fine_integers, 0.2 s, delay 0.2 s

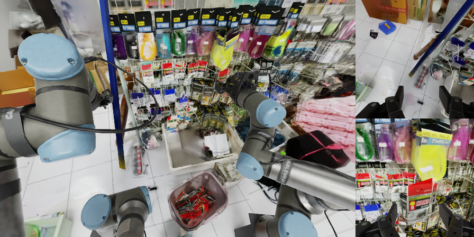R 519 -111 879, 94 25 -25, 25 -97 0, 75. L 251 384 904, 44 33 -83, 66 -75 5, 64. Camera -83 75 1274, 66 3 -75, 8 -100 2
51873,-11085,87880,-23460,-3016,-18177,7467,25085,38428,90449,-26693,-10374,-8343,6368

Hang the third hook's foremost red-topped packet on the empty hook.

45351,-12425,89702,-23520,-2975,-18053,7520,25084,38431,90442,-26687,-10401,-8353,6443
